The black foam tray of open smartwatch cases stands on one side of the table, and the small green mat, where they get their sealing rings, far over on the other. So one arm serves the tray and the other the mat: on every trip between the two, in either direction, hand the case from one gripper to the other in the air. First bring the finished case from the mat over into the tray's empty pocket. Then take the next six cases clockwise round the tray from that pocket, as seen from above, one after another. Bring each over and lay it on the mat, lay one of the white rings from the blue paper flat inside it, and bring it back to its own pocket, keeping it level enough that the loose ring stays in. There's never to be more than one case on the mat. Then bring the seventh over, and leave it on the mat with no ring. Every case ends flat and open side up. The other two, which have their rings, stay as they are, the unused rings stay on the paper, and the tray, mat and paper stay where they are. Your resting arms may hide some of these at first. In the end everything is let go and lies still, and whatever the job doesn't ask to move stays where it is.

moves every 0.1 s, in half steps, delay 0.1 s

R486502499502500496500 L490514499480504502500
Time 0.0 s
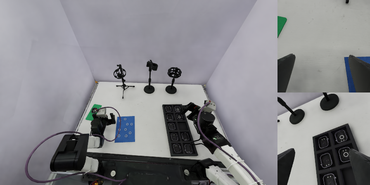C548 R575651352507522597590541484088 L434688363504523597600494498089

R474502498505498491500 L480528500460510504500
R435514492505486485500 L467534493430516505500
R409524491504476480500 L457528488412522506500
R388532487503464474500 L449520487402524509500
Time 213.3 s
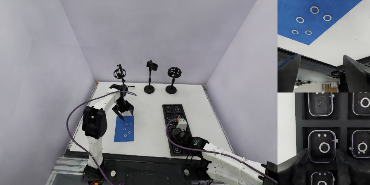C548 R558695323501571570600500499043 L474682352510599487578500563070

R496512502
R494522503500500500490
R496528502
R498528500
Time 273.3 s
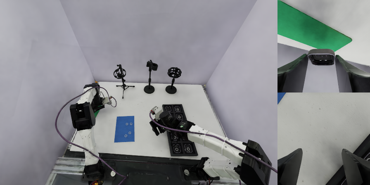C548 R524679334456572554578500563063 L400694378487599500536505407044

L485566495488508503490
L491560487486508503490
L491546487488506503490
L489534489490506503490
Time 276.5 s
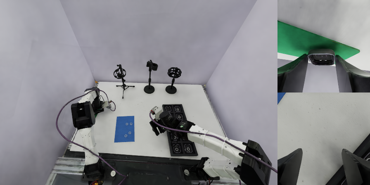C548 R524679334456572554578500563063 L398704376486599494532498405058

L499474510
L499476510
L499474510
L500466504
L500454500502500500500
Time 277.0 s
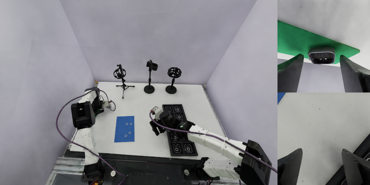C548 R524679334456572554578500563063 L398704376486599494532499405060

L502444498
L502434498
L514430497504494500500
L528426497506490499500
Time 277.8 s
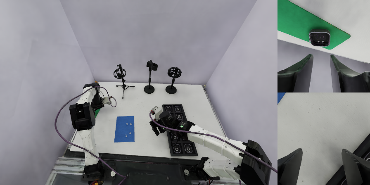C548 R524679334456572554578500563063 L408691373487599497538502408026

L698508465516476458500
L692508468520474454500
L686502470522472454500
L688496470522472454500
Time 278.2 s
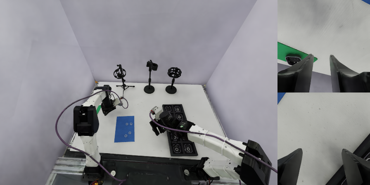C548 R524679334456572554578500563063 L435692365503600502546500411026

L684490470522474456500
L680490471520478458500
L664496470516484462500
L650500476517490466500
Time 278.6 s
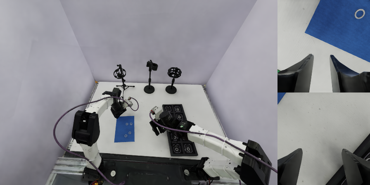C548 R524679334456572554578500563063 L459690358518598512552501415026

L617520483514498475500
L587538488512504481500
L553546491507502487500
L533546491501502490500
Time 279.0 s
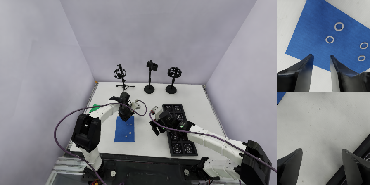C548 R524679334456572554578500563063 L470695354524596515552501414026

L526534496501500492500
L524528496499502492500
L522526494497502492500
L522526494497502494500
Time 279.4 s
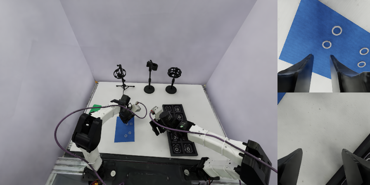C548 R524679334456572554578500563063 L470698353524596516552501415026

L521524492495502494500
L521524492495502494500
L521522492495502494500
L521522492495502494500
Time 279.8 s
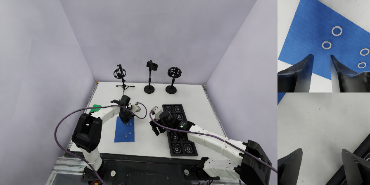C548 R524679334456572554578500563063 L470698353524596516552501415026

L521522492495502494500
L521522492495502494500
L521520492495502494500
L519520492495502494500
L514514495
L508508497
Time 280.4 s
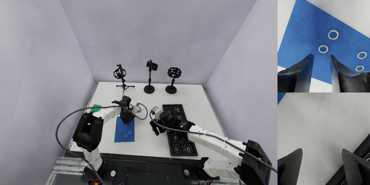C548 R524679334456572554578500563063 L473701352526596514552498414026

hold
hold
hold
hold
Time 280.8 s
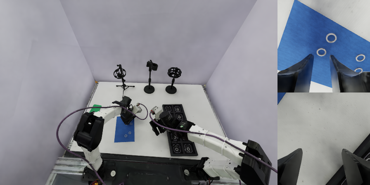C548 R524679334456572554578500563063 L473701352527595514552498414026

hold
L498508502502500500500
L501516506504500500500
L498522504
L498522504502500500500
L498518502
L498514500498500502500
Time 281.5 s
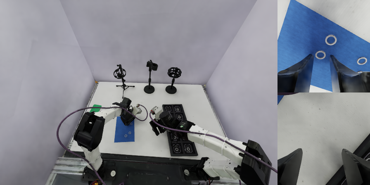C548 R524679334456572554578500563063 L473704352527595514552498414026

L498508500
L498504502
L498504502
L498504502
L498504502
L498504502
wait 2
L498502500500500502484
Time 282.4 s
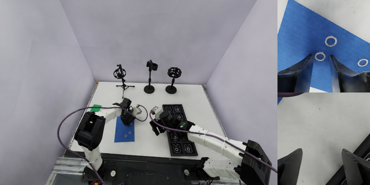C548 R524679334456572554578500563063 L473705351527595514552498414026

L498502500500500502484
L498504500500500500488
L498502498498500500495
L498502498498500500495
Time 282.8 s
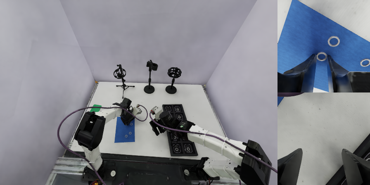C548 R524679334456572554578500563063 L473705352527595514552498414016

L498502498498500500495
L498478496498500500505
L498454496
L491430487496510502500
L484408481496520502500
L445412495500528500500
L406418509504534496500
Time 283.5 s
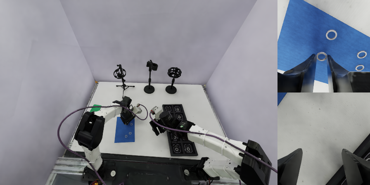C548 R524679334456572554578500563063 L472700350525597508547495412016

L366434525505532493500
L341444535505530493500
L340452533506530495500
L344458531501530494500
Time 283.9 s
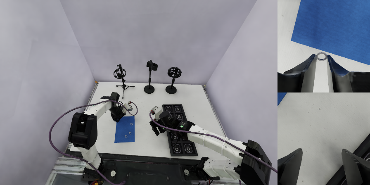C548 R524679334456572554578500563063 L448694356527596507541495409016

L350464526497530494500
L350466524495528492500
L352462524497524492500
L356456526497522492500
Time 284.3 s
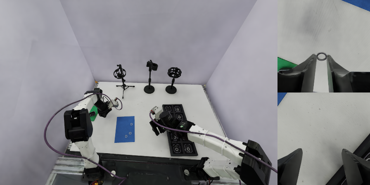C548 R524679334456572554578500563063 L423691365528596505534495406016

L363460543506516495500
L371468559514510499500
L404492545512504499500
L431510531508500499500
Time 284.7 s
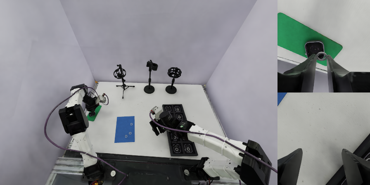C548 R524679334456572554578500563063 L400690376526596510532501405016

L467520507
L486520501
L494508497
L495506492504502498500
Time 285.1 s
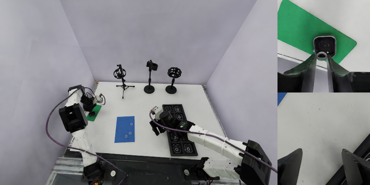C548 R524679334456572554578500563063 L397695377527596509533499406016

L497502488
L495492490504500496500
L497490490
L497488490502500496500
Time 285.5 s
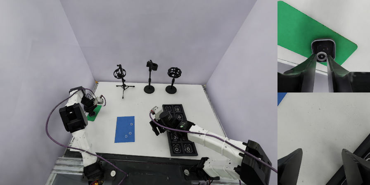C548 R524679334456572554578500563063 L398698376528596508532498405016

L497486490
L497484490
L495484492
L495484494
L495484494
L495484494
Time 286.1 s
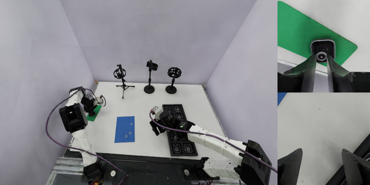C548 R524679334456572554578500563063 L397698376528596508533498405016

L497484494
L502486496
L504486496
L504486496
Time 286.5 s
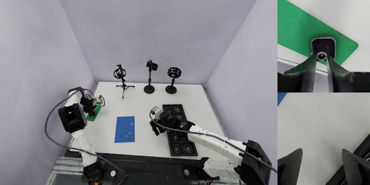C548 R524679334456572554578500563063 L397698376529595509533499405016

L504486496
L502488498
L502492498
hold
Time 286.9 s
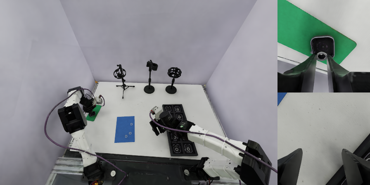C548 R524679334456572554578500563063 L397696375529595509532499405016

hold
hold
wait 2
L495514509504492502500
L488526517508484503500
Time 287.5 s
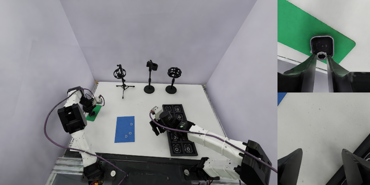C548 R524679334456572554578500563063 L397696375529595509532499405016

L489532515506484503500
L489528515506486503500
L491520515506490503500
L493518509504492502500
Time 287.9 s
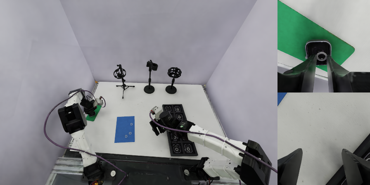C548 R524679334456572554578500563063 L397702374529595509536498407016

L493512507502494502500
L493508507502494502500
L493506509502496502500
L493506509502496502500
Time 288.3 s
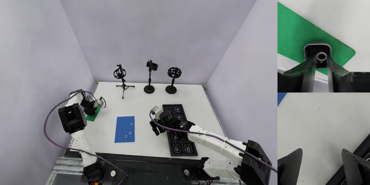C548 R524679334456572554578500563063 L397703374529595509537497407016

L493504509502496502500
L493504509504496502500
L493504509504496502514
L493504509502496502507
L495500507502496502505
L496500502
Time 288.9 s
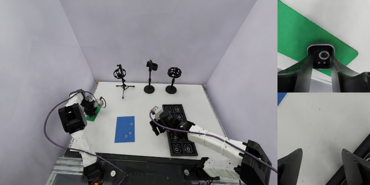C548 R524679334456572554578500563063 L397703375529595511538499407024

L496472500
L496446500502498502500
L494436505
L495434509506500503500
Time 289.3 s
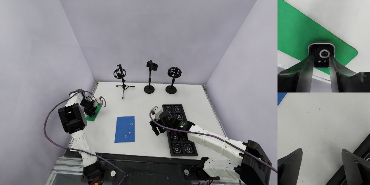C548 R524679334456572554578500563063 L396700375528595512539500408024

L469442495486490546540
L446454481468480587540
L483476490462490590534
L537498507465508574506
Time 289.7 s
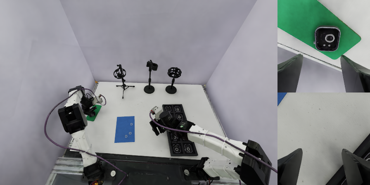C548 R524679334456572554578500563063 L392695375504600506544503410064

L539526510476510544500
L513552507485506528500
L487562491486498517500
L476564484487496513500
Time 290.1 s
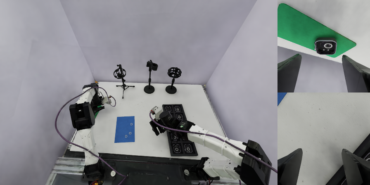C548 R524679334456572554578500563063 L401697378490599499538503408067

L483554486487498509500
L487544485487500507500
L487532487489500507500
L487526489491500507500
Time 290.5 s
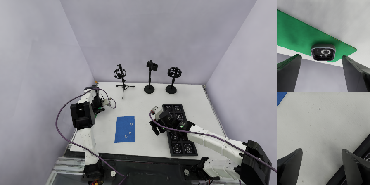C548 R524679334456572554578500563063 L400701377489599496539501408067

L489524489491500507500
L489524489491502507500
L489524489491502507500
L489524489491502507500
L489522491492502505500
L493516493494502505500
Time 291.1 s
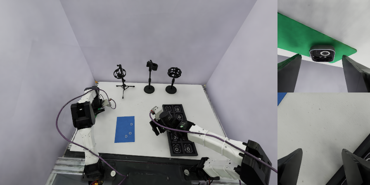C548 R524679334456572554578500563063 L399703376487599494539499408067

L496506496
hold
L500496504
L500496504
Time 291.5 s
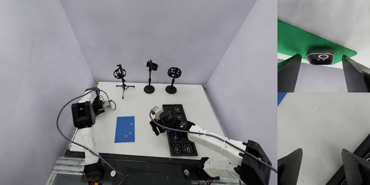C548 R524679334456572554578500563063 L398704375485599492539499408067

L502496502
L502496502
L502496502
L502496502
L502496502
L502496502
L502496502
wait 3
L500496502
hold
hold
L500496502500500500460
L500496502500500500460
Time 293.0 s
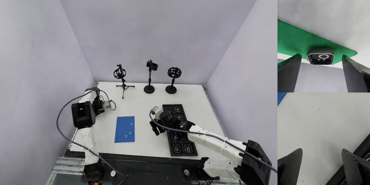C548 R524679334456572554578500563063 L398704375485599492539499408057

L500496504502500500460
L500498502500500500460
L500498502500500500460
L500498502500500500460
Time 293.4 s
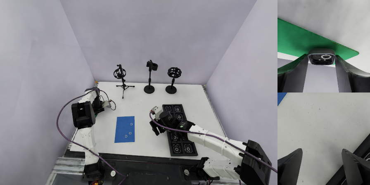C548 R524679334456572554578500563063 L398704375485599493539499408043

L500470500
L502442498
L517426484500478500490
L531420471496456498490
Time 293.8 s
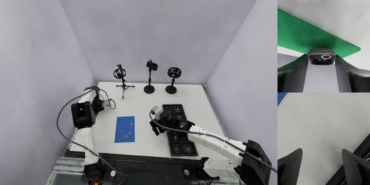C548 R524679334456572554578500563063 L398699377485599495539501408043

L580440454496426498490
L622458448498406498490
L663488440494396497490
L681498439493390495490
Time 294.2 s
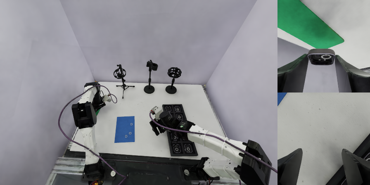C548 R524679334456572554578500563063 L409692374486599491567502426043

L671500441493386495490
L659502445494382497490
L652498449496382496490
L650496455496382498490
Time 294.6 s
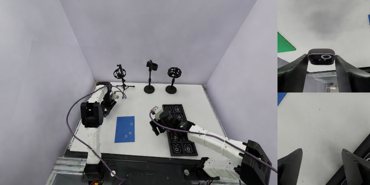C548 R524679334456572554578500563063 L433693369494599487594501466043

R483500508500504502500 L653490457496384496490
R467500515502506504500 L655482461498384496490
R440504520502508502500 L657476463500384496490
R419514518 L660474467502384496490
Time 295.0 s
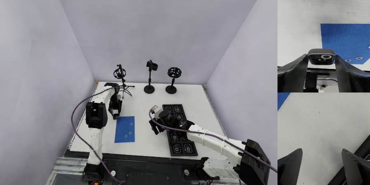C548 R521678336456571556579500562063 L454693363501599483599501514043

R413518512498502500500 L666476468502386498490
R421518512 L672478468502388498490
R437514510498502500500 L662480466502410498490
R446510507500500500500 L649482464502432496490
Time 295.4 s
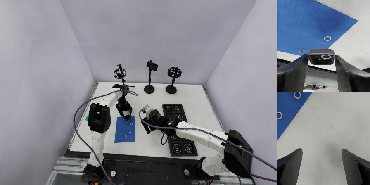C548 R508680338456571555578500563063 L478690357507599487583502556043

R457514510 L617486461502464496490
R465520517500500500500 L590492455500486496490
R472528521 L558494454498498498490
R474532523 L538494456498502498490
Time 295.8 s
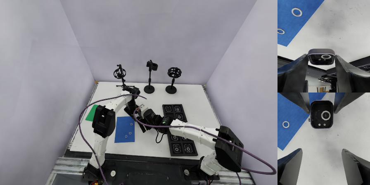C548 R502681340455571554577500564063 L494689351508599488577501563043

R482528520 L521494468
R484524520 L512492481
R489518515498502498500 L507492489
R491516511 L507494489
